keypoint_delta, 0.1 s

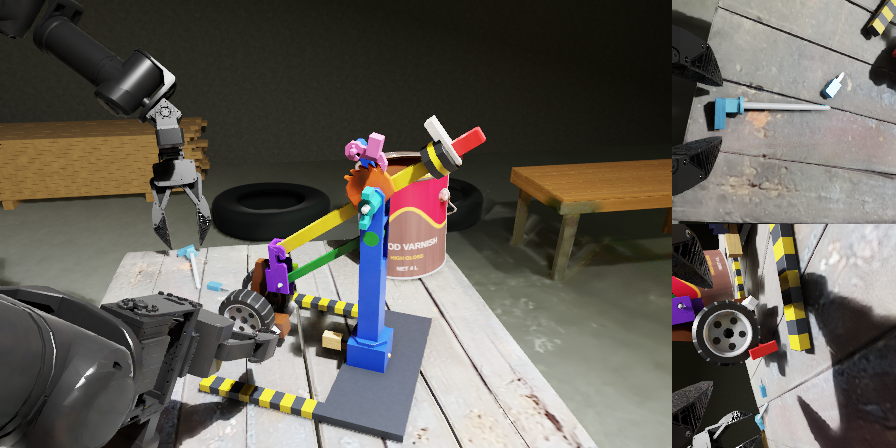R -131 383 539, 15 47 87, -94 -20 28, 90. L -295 443 879, 16 89 -42, -94 1 -34, 51. Camera 467, 0 41 91, 100 0 0

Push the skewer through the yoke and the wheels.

R500500500504501499496499501 L500505498502500501494501498
